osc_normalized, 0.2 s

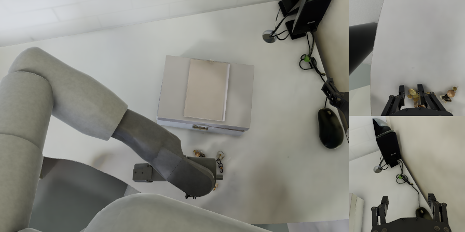R 474 -234 226, 82 10 -57, 12 -99 -1, 72. L 192 16 12, -1 -1 -100, 97 26 -1, 25. Camera 126 37 917, 23 8 -97, 32 -95 0

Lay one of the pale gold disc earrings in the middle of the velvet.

[0.000, 0.000, 0.000, 0.000, 0.000, 0.000, -1.00, 0.002, -0.019, -0.013, 0.011, -0.005, -0.011, 0.46]
